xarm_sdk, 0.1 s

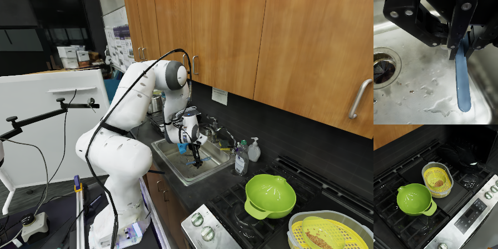R 470 295 153, 11 -4 -99, -29 -96 0, 14. Camera -5 -503 912, 41 79 -46, 88 -48 -4
arm.set_servo_cartesian([470.3, 295.1, 153.3, 179.8, -6.7, -16.7])
arm.set_gripper_position(131)

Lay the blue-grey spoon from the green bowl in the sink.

arm.set_servo_cartesian([481.0, 304.8, 75.6, 180.5, -8.3, -13.9])
arm.set_gripper_position(2)
